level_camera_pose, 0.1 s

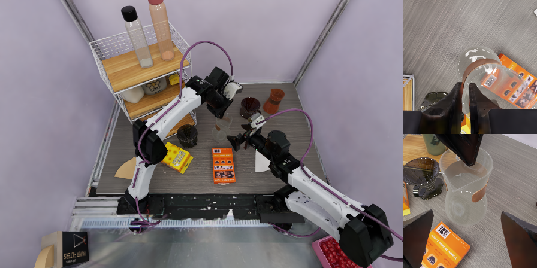R 133 657 384, -64 15 75, 76 0 65, 86. L 71 655 472, 48 84 26, 58 -7 -81, 6. Camera 855, -2 87 49, 100 3 0
R533664346436515575576500565086 L518664368548584526558493419006

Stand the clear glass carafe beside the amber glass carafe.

R532664346439515577578500562086 L518664368547584526558493419000
